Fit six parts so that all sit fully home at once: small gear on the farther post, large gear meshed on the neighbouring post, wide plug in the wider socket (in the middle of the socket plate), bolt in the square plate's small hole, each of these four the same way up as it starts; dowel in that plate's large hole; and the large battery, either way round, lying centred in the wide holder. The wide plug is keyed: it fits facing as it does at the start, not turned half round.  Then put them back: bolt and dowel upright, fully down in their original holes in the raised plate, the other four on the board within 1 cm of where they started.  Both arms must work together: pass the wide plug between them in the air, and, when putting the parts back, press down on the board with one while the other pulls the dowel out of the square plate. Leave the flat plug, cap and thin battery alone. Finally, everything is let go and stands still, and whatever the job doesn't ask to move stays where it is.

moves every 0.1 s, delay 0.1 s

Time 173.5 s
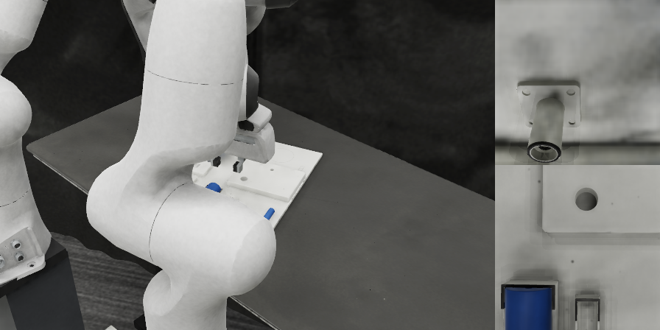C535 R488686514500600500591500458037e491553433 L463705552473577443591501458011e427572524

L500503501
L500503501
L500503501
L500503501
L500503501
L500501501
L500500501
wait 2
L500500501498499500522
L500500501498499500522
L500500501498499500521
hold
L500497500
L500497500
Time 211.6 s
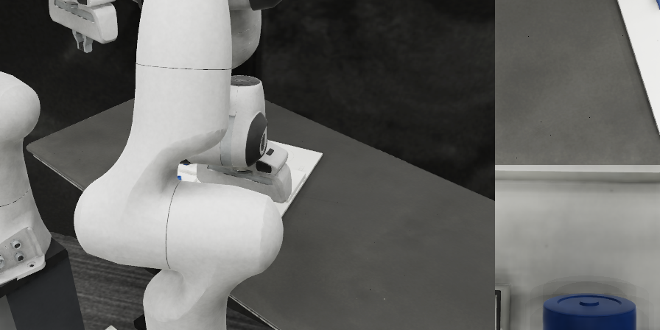C535 R497705505501600500591499460032e486560444 L409641564496600497574501432000e369546462

R502506505
R502503504
R502502504
R501501504
R501501502
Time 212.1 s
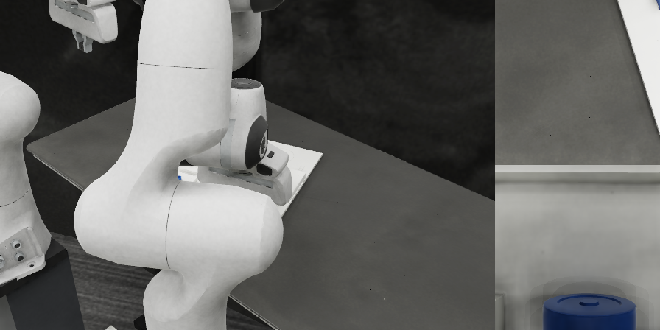C535 R497706506501600500591499459032e486561446 L409641564496600497574501432000e369546462

hold
hold
hold
hold
R499500500500500500514
R499500500500500500514
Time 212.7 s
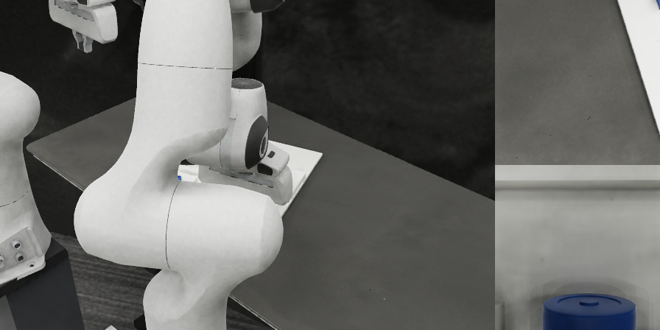C535 R497706506501600500591499458032e486561446 L409641564496600497574501432000e369546462

R499500500500500500514
hold
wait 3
R500490500
R500479500
R497467501
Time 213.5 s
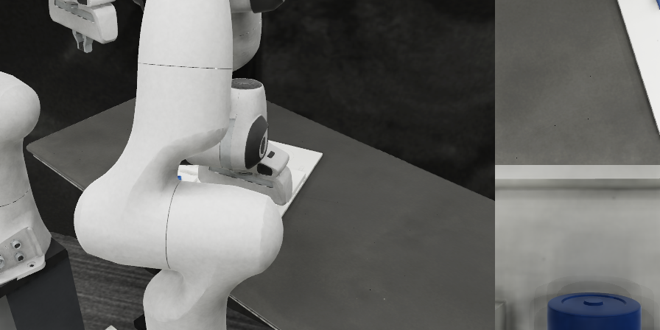C535 R497706507501600501591500458045e486560445 L409641564496600497574501432000e369546462

R494455501
R480459505
R467468509
R463480509
R458489511
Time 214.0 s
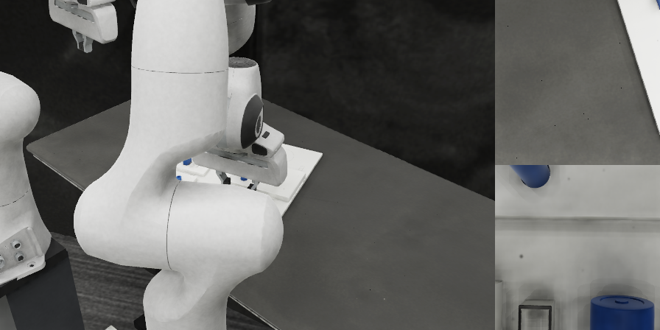C535 R491695511500600502592501460045e483556440 L409641564496600497574501432000e369546462

R458493513
R464494513
R463495516
R462496518
R466498517498502499500
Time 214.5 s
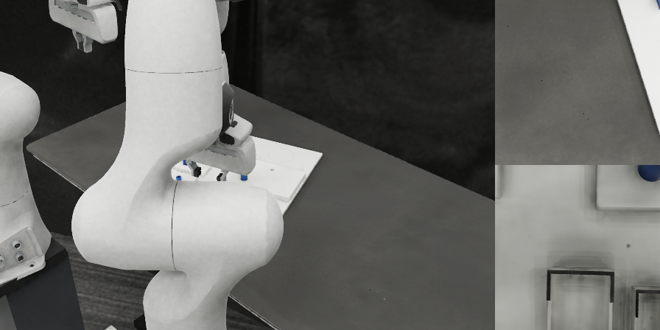C535 R477693516499600502592502460045e478556440 L409641564496600497574501432000e369546462

R468499516498502499500
R472500514498502498500
R477500512498502498500
R481500510498502498500
R485499508498501498500
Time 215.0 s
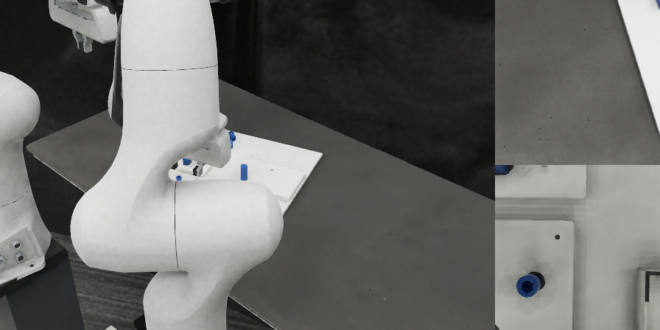C535 R465693521498600502591502460045e474558442 L409641564496600497574501432000e369546462

R490499506498501497500
R493499504498502497487
R493499504498502497487
R493499504498502497500
R493499504499501497505
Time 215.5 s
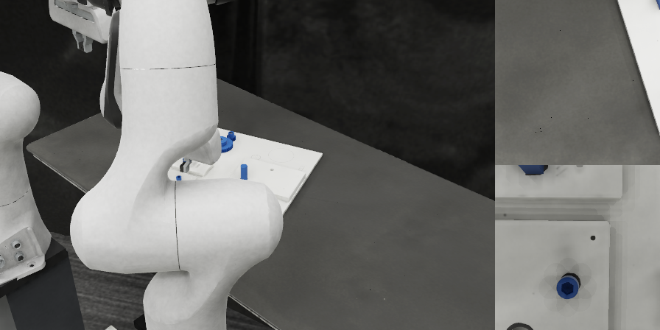C535 R460693524498600501591502459029e472559444 L409641564496600497574501432000e369546462

R493499504499501497500
R495499503499501497500
R497499502498501497500
R499499501498501497500
R501499500498502497500
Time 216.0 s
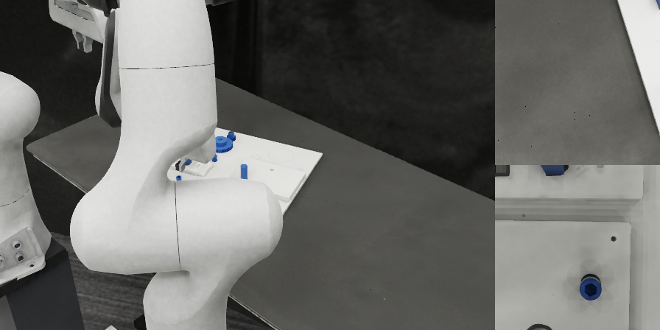C535 R458693525498600501591502460031e471559444 L409641564496600497574501432000e369546462

R501498500499502497500
R502498499499502497500
R502498499499501497500
R502498499499501497500
R502498500
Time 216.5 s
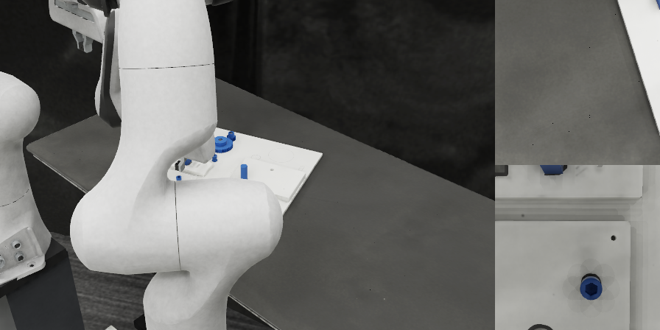C535 R458693525499600500591501459031e471560445 L409641564496600497574501432000e369546462

R502498500
R502499500
R502499499
hold
hold
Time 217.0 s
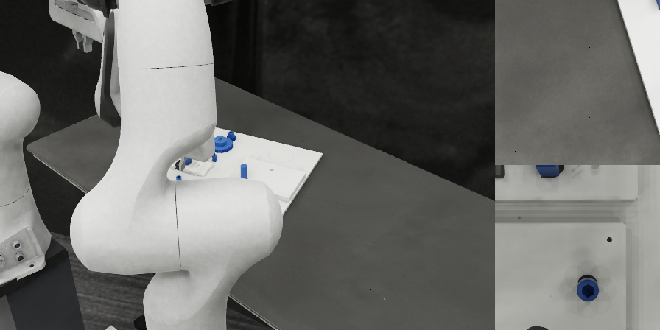C535 R458692525501600500591500458031e471560445 L409641564496600497574501432000e369546462

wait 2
R503506506
R506513512
R508520516
R507525518
R505525517
R503524513
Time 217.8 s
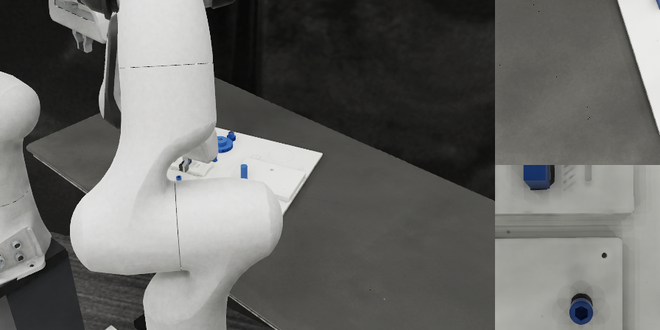C535 R460695527501600499590499457031e471562447 L409641564496600497574501432000e369546462

R502521510
R502519508
R502515507
R502514506
R502513506
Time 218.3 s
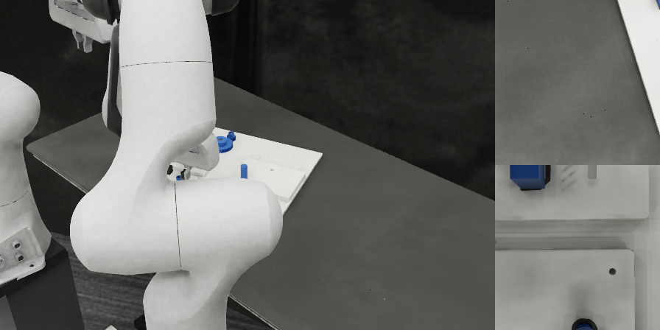C535 R460701529502600499590498457031e470566452 L409641564496600497574501432000e369546462

R502514506
R502514506
R502512506
R501509506
R501507506
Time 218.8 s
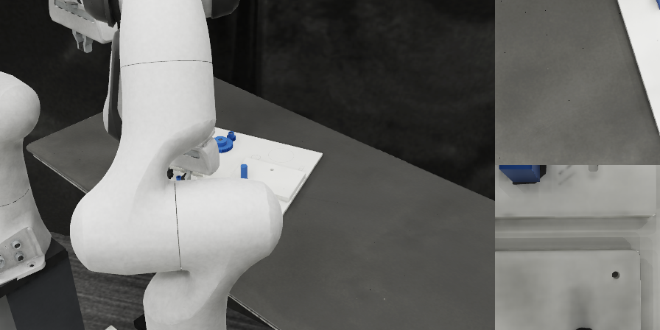C535 R460704529502600499590498457031e470567453 L409641564496600497574501432000e369546462

R501505506
R501505506
R501505506
R502505505
R502504503
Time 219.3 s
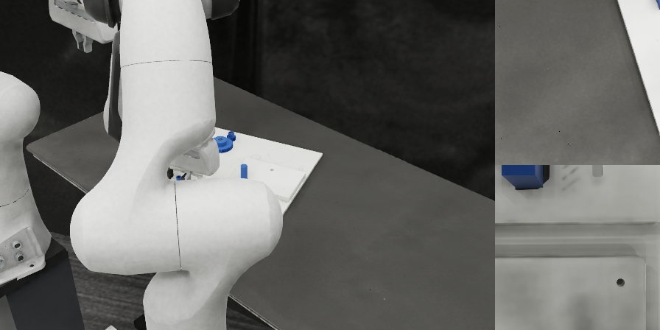C535 R460705530501600500590499457031e470568454 L409641564496600497574501432000e369546462

R501503502
hold
R498499500
R497498499
R498498499
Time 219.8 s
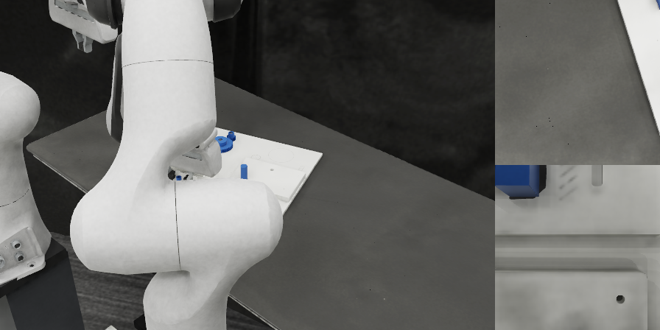C535 R461706531501600500591499458031e471569455 L409641564496600497574501432000e369546462

R499499499
hold
hold
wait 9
R500499499500500500469
R500499499500500500469
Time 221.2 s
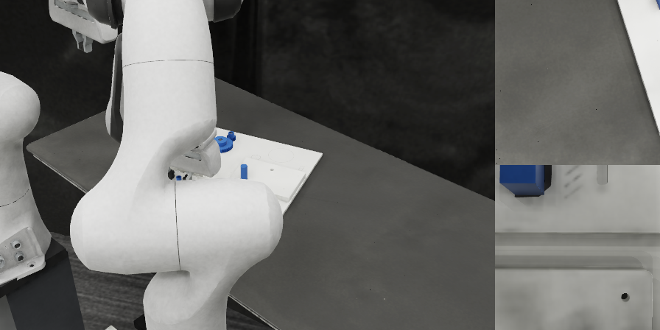C535 R460706531501600500591500458024e471569455 L409641564496600497574501432000e369546462

R500499499500500500483
R500499499500500500489
R500499499500500500489
R500499499500500500489
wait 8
R500496498
R500493497
R500489498
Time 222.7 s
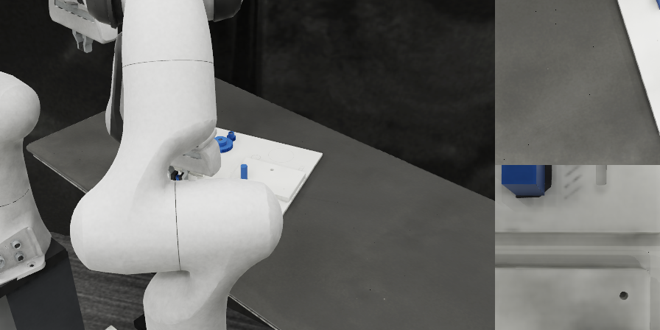C535 R460705531501600501591500458011e471568455 L409641564496600497574501432000e369546462

R500486498
R500475498
R500464499
R512463502498500500490
R524465504
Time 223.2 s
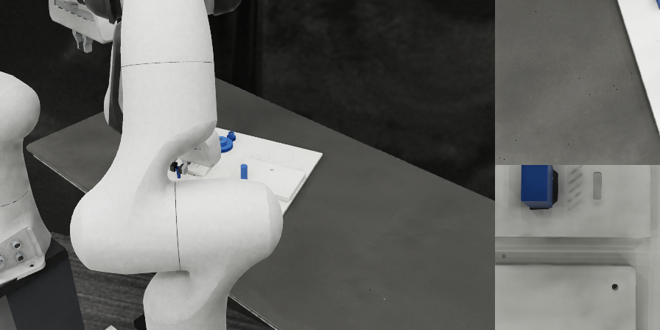C535 R461698531501600501591500458011e472565451 L409641564496600497574501432000e369546462

R537477506497500501490
R546489508496500501490
R548497510495500502490
R547501513495501502490
R545502517495501502490
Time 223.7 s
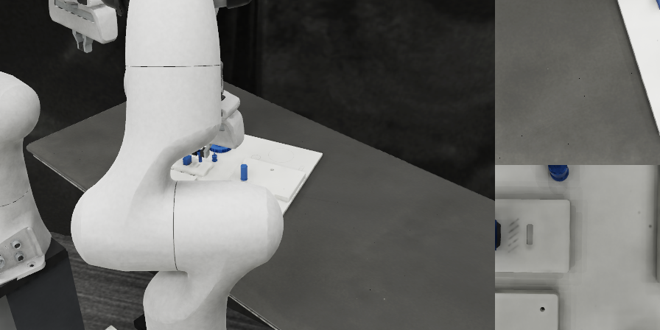C535 R475689532501600497591498459011e477561446 L409641564496600497574501432000e369546462

R542503519496501502490
R543505521496501502490
R544507522496501502490
R544508522495501503490
R543509522495501503490
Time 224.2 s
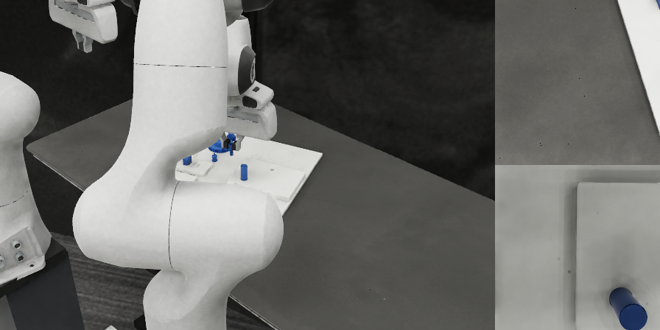C535 R494687535500600493591497459011e483562448 L409641564496600497574501432000e369546462

R539509521496501502490
R534509520497500502490
R528509518497500502490
R522508516497500502490
R514508514
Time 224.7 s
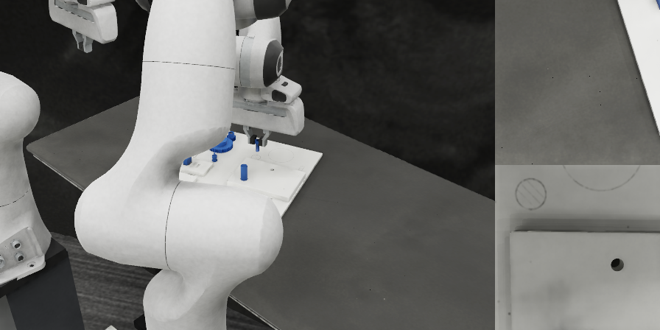C535 R506687539499599489591496459011e488565451 L409641564496600497574501432000e369546462

R512508513
R511508512
R512508511
R514508511
R514508511
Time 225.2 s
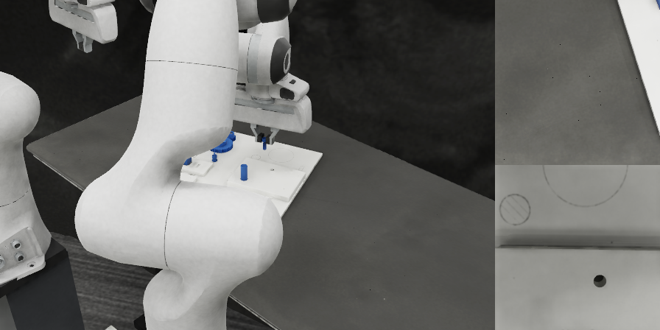C535 R509686540499599488591496460011e489566452 L409641564496600497574501432000e369546462

R514508511498501502490
R512508511498501502490
R508509510
R506509510
R504509509
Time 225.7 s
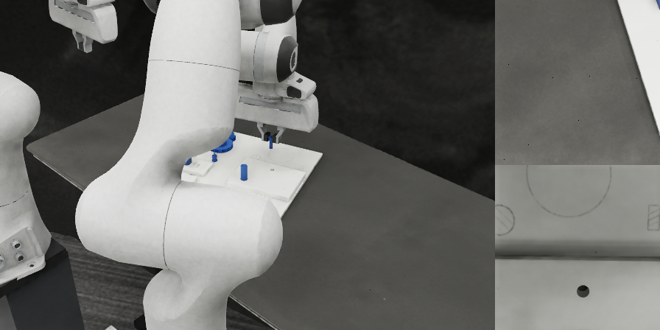C535 R512686541499599487591496460011e490568453 L409641564496600497574501432000e369546462

R503508508
R503508508
R503507508
R503506506
R501504504
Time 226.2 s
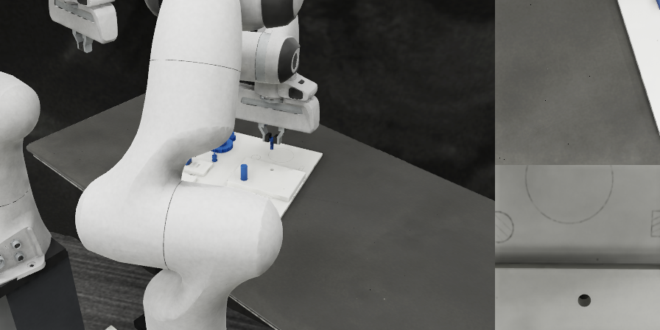C535 R513688542497599487591497459011e491569454 L409641564496600497574501432000e369546462

R500501501
R499498499
R499497498
R499497498
R499497498
R499497498
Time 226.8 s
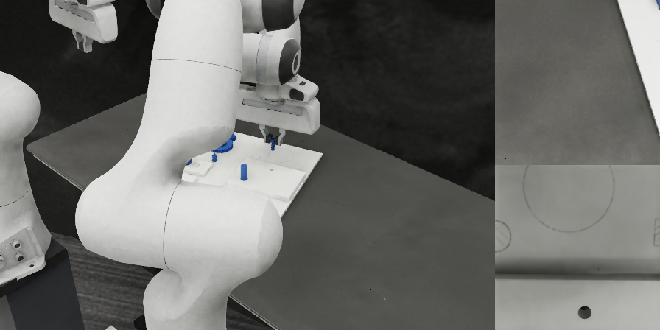C535 R513689543497599487591497459011e491571455 L409641564496600497574501432000e369546462

R499497498
R499497498
R500497498
R500498497
R500499497
R499500497
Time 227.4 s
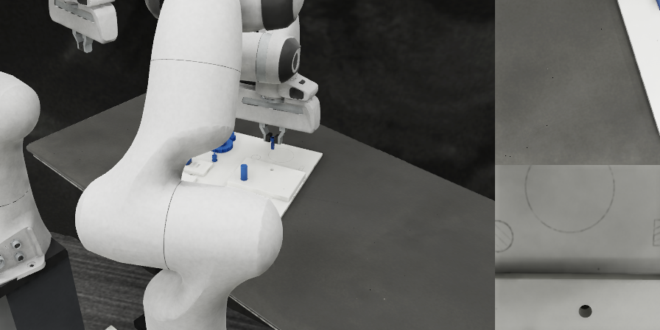C535 R513688544497599487591497459011e491570455 L409641564496600497574501432000e369546462

R499501497
R499501498
hold
hold
hold
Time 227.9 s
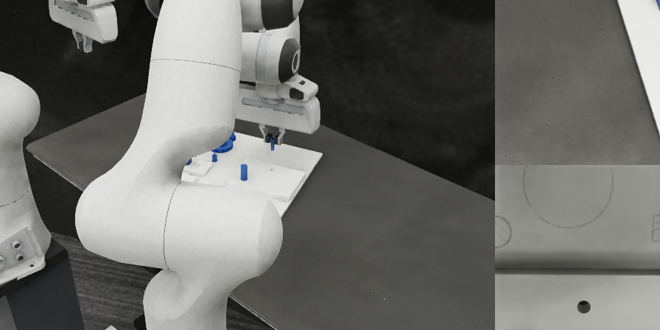C535 R513688543497599486591497459011e491570455 L409641564496600497574501432000e369546462

hold
R500505501
R500511501
R500516501
R500520502
R500523504
R501525505
R501524506
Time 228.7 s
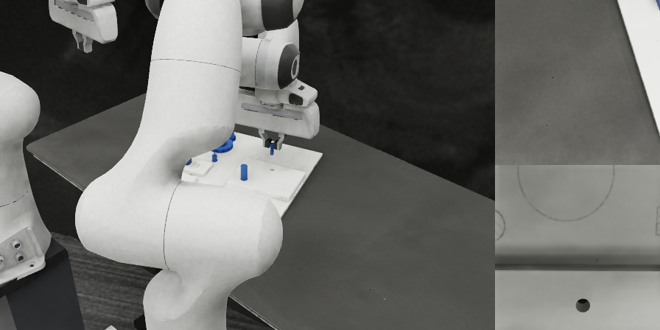C535 R513692541497599486591497459011e491571455 L409641564496600497574501432000e369546462

R501521506
R501519507
R501517507
R501516508
R501516508
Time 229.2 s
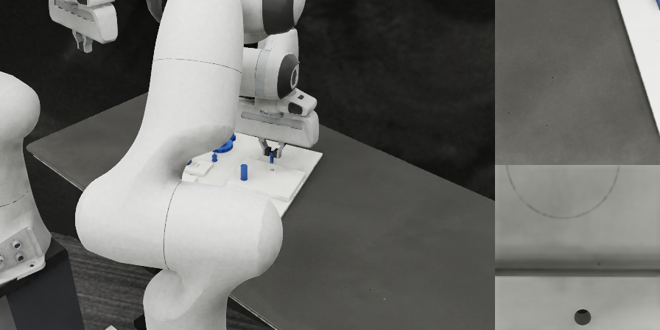C535 R513697541497599486591497459011e491573457 L409641564496600497574501432000e369546462

R501516508
R501515508
R501514509
R501514509
R501513509
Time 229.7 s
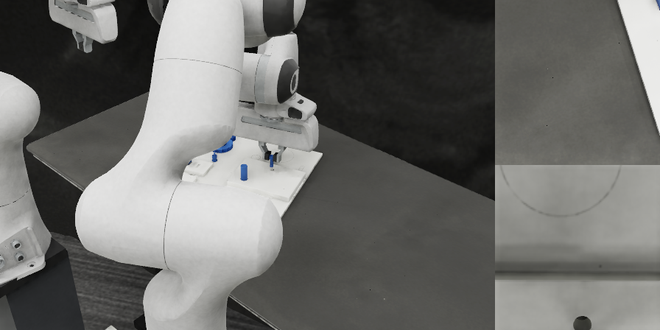C535 R513699541497599486591497459011e491574458 L409641564496600497574501432000e369546462

R501514509
R501514509
R501514510
R501512510
R501511510
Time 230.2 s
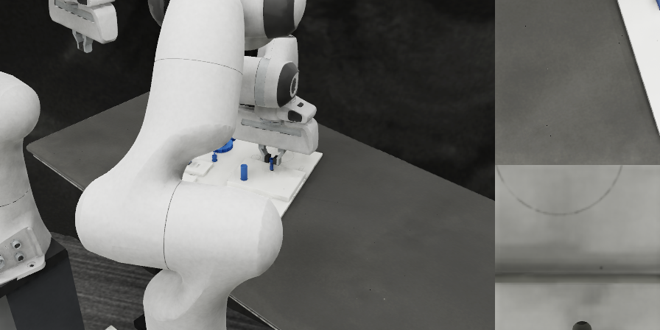C535 R513701540497599486591497459011e492575459 L409641564496600497574501432000e369546462

R501509510
R501509510
R501509510
R501508509
R501507507
R500504505
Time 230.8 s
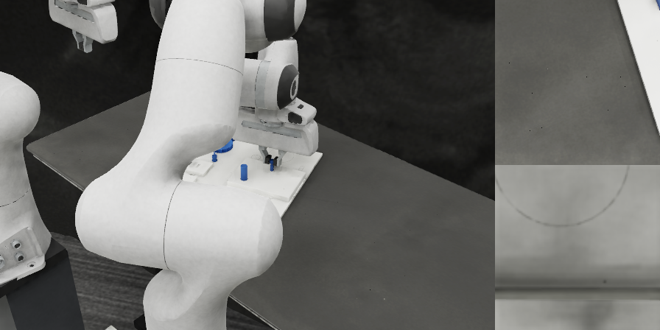C535 R513702542498599487591497459011e492577460 L409641564496600497574501432000e369546462

R499503502
R499501501
R499498501
R500497501
R500496501
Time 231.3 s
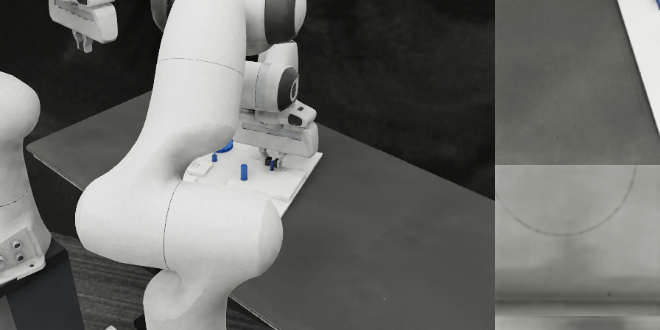C535 R513704543497599486591497459011e492578461 L409641564496600497574501432000e369546462

R499499500504500499490
R499502499508500498490
R499504498512500497490
R499506497515500496490
R499505498512500497490
R499502498508500498490
R499500498504500499521
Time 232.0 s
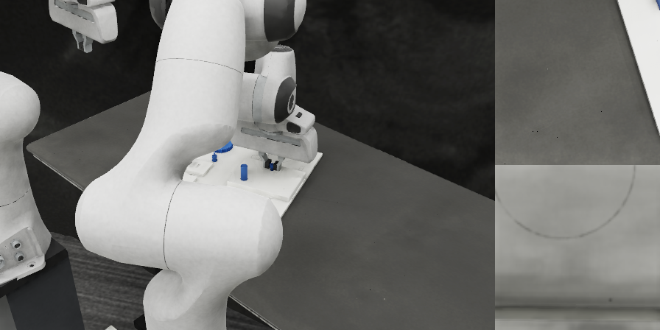C535 R513706542500600497591499459011e492577460 L409641564496600497574501432000e369546462

R499500498503500500521
R499500498502500500520
R498501494
R499501493
R500501493
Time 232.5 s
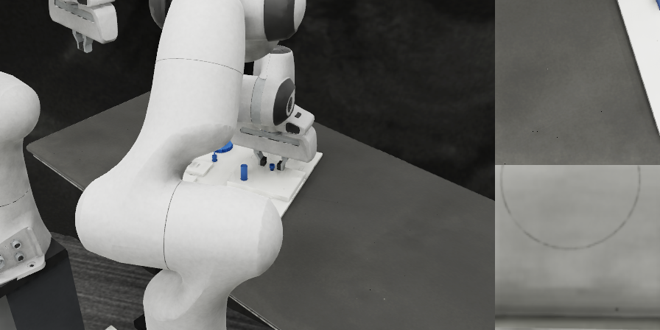C535 R513706543501600500591499459032e492576460 L409641564496600497574501432000e369546462

R500499495
R500486497
R500474498
R490465499
R478460498
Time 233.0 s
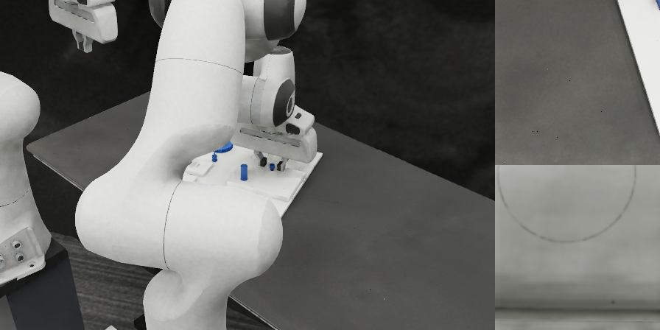C535 R513703543501600501591500458032e491575459 L409641564496600497574501432000e369546462

R464467497
R454476496
R451486496
R450492496498502499500
R451493497498503499500
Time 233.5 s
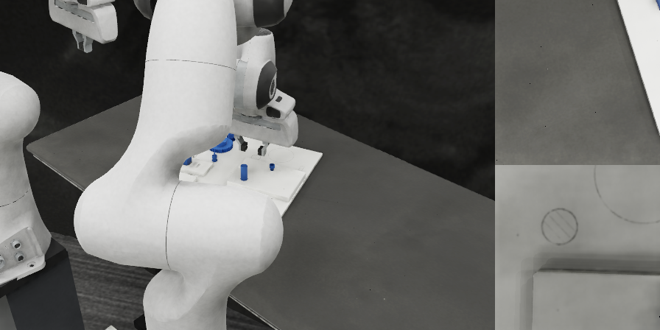C535 R500696544500600502592501460032e486570455 L409641564496600497574501432000e369546462

R455493498498503499500
R455491499499503498500
R455490499499502498500
R456490499499502498500
R458490499498502498500
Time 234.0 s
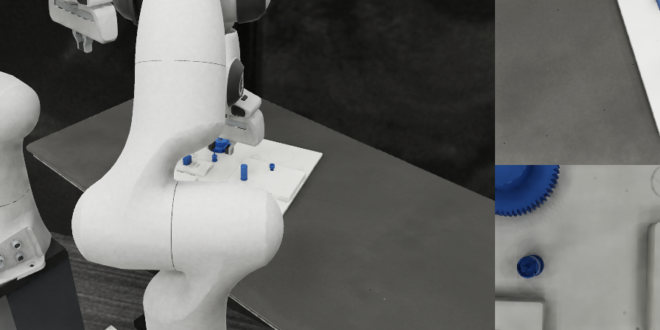C535 R482695545499600502592502460032e480569455 L409641564496600497574501432000e369546462

R463491498498502498500
R469491498498502498500
R476492499498502497500
R481492500498502497500
R489493500498502497500
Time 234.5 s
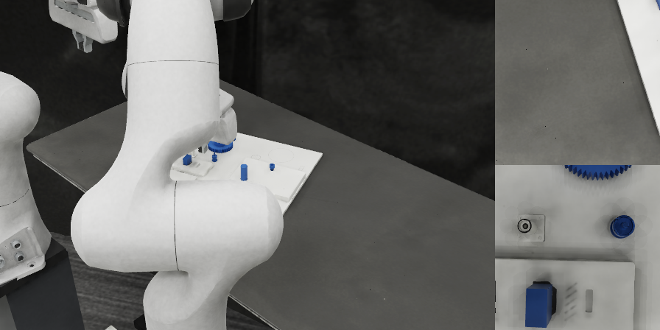C535 R467694545498600501592502460032e474568455 L409641564496600497574501432000e369546462

R491493501498502497500
R492493501499502497500
R491493502499502497500
R490492502499502497500
R490492503499501497500
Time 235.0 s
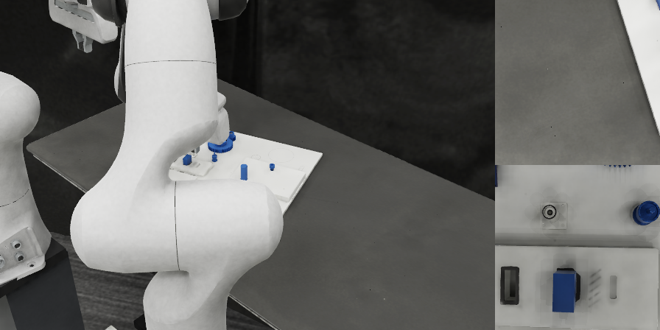C535 R463694544498600501591502459032e473568454 L409641564496600497574501432000e369546462

R490493503499501497500
R492493503498501497500
R495494503498502497500
R498494503498502497500
R500494503499502497500
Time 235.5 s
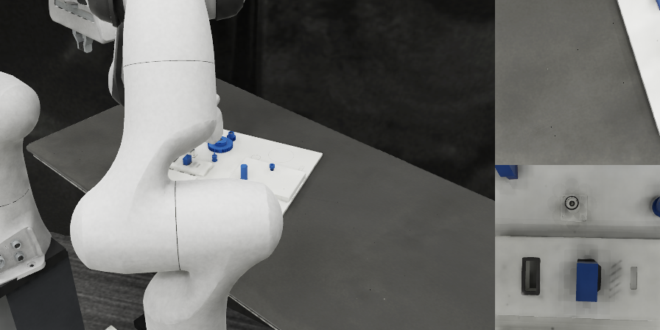C535 R461693544498600501592502460032e472568454 L409641564496600497574501432000e369546462

R500495502499502497500
R500495502499502497500
R500495502499501497500
R501496502499500497500
R501497501
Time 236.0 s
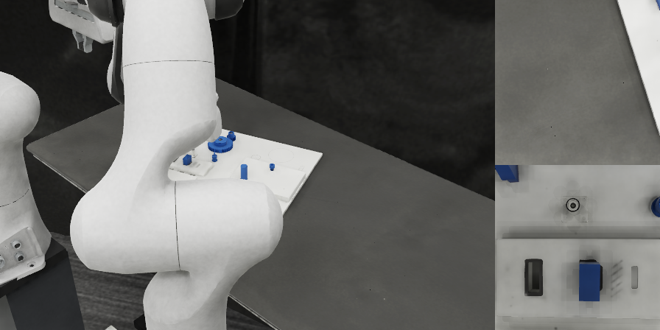C535 R460692545499600500591501458032e472568454 L409641564496600497574501432000e369546462

R502499500
R502501499
R502501499
hold
hold
